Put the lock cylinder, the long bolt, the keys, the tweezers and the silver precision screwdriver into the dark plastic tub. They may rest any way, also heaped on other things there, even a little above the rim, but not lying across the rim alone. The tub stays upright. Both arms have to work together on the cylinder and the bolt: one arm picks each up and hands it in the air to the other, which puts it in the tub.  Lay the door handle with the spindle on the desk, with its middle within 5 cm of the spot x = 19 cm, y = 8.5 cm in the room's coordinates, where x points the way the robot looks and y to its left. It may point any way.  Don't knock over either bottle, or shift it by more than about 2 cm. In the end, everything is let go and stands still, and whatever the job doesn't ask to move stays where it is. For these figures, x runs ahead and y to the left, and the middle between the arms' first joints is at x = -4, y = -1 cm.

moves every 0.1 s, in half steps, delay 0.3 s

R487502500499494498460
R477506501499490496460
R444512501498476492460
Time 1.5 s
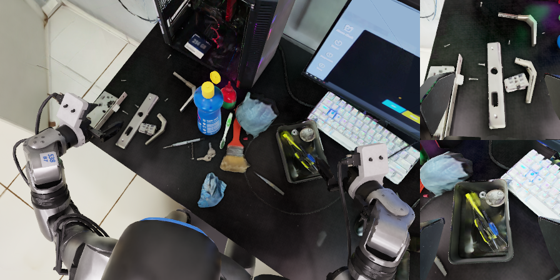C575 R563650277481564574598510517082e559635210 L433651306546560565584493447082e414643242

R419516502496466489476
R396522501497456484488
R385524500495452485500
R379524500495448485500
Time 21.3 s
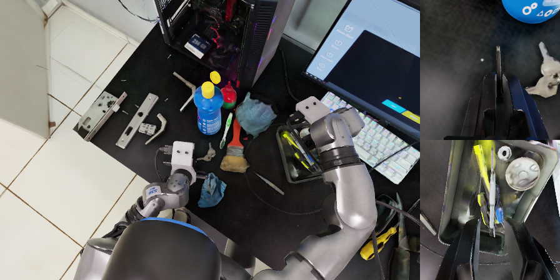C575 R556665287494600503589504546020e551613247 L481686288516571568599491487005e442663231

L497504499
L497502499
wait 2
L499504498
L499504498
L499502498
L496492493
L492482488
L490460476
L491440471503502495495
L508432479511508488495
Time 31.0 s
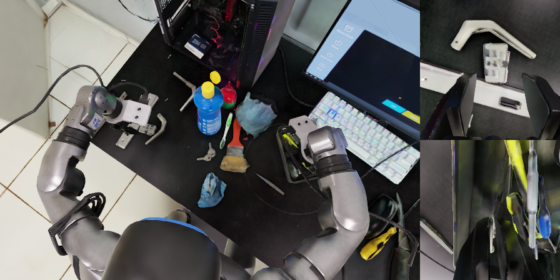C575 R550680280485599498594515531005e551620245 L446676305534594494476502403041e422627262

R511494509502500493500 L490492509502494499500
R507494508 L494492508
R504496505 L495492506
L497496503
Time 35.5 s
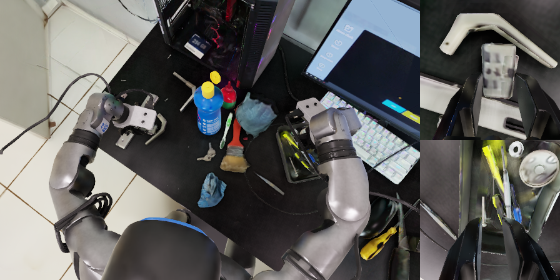C575 R552666286487599499594512531017e548612250 L448685305535594496477504403029e424631263

L545432490515502489490
L561446487524504484490
R491498499502496508520 L578458482537504478490
R480496498504494513520 L597460480544508474490
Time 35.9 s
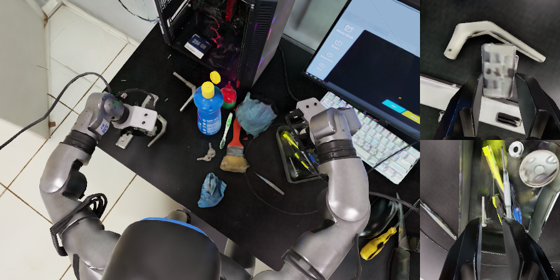C575 R552666286487599499594512531017e548612250 L449680303533594495477503403029e421629261

R452490494510488531510 L602460477548508472490
R427486489514482544500 L602458479550508472490
R411478490519478555500 L600458479550508474490
R397474492521474560500 L598458480552508473490
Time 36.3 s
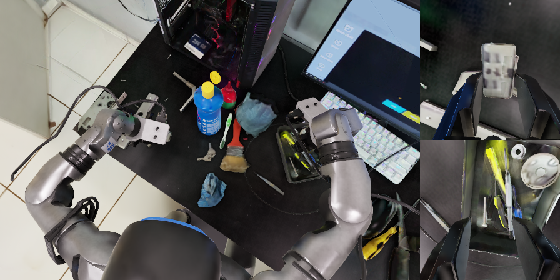C575 R551666286484599500593515533036e549612249 L462676297543590510475522406029e416629256

R393470494522472564500 L598460478553508475490
R393468494524472564500 L593466475551508476490
R397464492524474562500 L585468478550508478490
R401464493523476560500 L578470480546506479490
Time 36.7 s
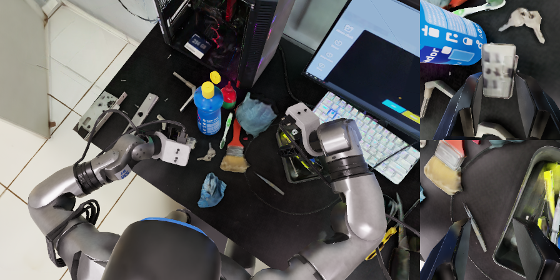C575 R537664283455589505580538546036e554614243 L480672292558576530477550416029e416633254

R413472496520482550500 L564474482539506484490
R420482498515486541500 L552476486533504485490
R439492500510492526500 L536478493526504490490
R459496502507496515500 L524478497520502492490
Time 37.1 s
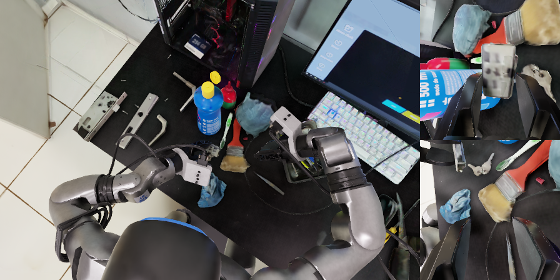C575 R521661281427569505556555562036e556619239 L495670286568559543482571432029e421641254

R477496501502498508500 L511480503513502496490
R487494500502500506500 L506482505509500495490
R494494500 L504482505507500496490e501504496
R494492500500500506500 L504482505507500496490
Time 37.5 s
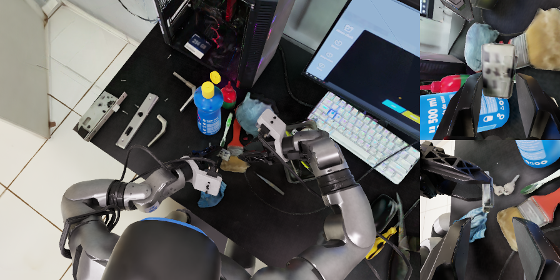C575 R512661281419559504546558568036e555623239 L501669284571551548484579441029e425645254

R494492500500500506500 L504480505507500496490
R494492500 L502482506508502498490
R494492500 L503486503
R497496499 L503490501
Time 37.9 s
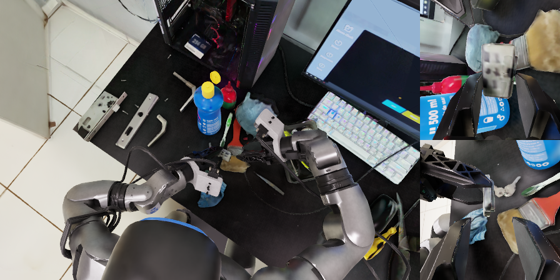C575 R512661282419559504545557568036e555624240 L501669284571550549484579441029e426646254

L502494499
hold
hold
hold
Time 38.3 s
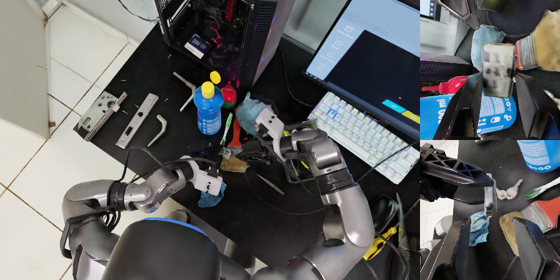C575 R511661282418557505544558568036e555624240 L501667285572548550484581444029e426645254

hold
R489510499503502501500
R477518499504506505500
R465524501506506506500
R461522504506506505500
R468518506505504503500
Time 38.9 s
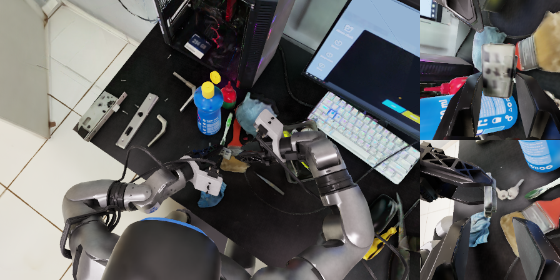C575 R510662281417556505544559568036e555625239 L502666285572548550484582444029e426645254

R476514505
R485508505
R490506501
R496504499
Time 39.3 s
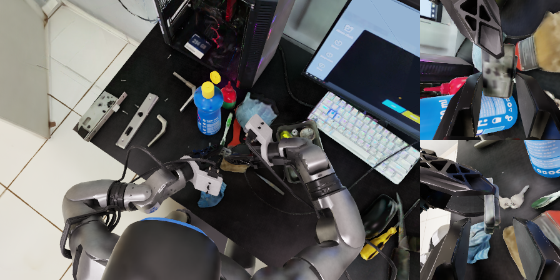C575 R504666281416554509545558568036e554629238 L502666285572548550484582444029e426645254

hold
R497500499500498500463
R498500501500498500463
R498500501500500500477
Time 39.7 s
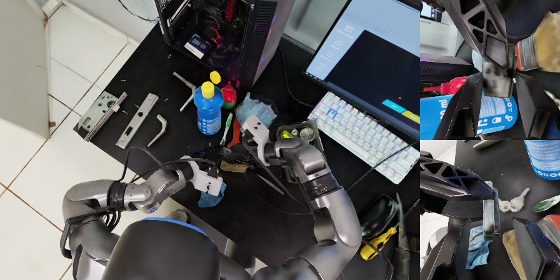C575 R503667282416554510545558568036e553630238 L502666285572548550485582444029e426645254

R498500501500500500485
R498500501500500500485
R497500499500500500485
hold
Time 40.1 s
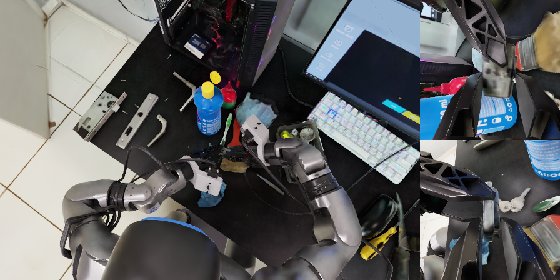C575 R503667282416553510545558568015e553630239 L502666284572548550485581444029e426645254

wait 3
L500500500499500498519
L500500500499500498519
L500500500500500500516
L498504501
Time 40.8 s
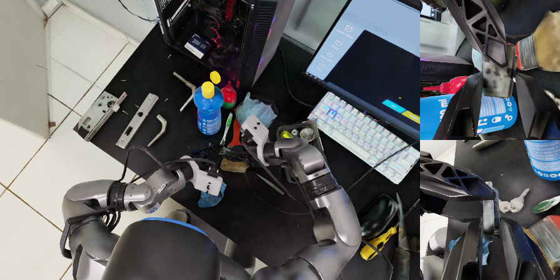C575 R503667282416554510545558568015e553630239 L501667285572548550485581444030e426645254

L498506501
R503500503 L497504499
hold
L487496493
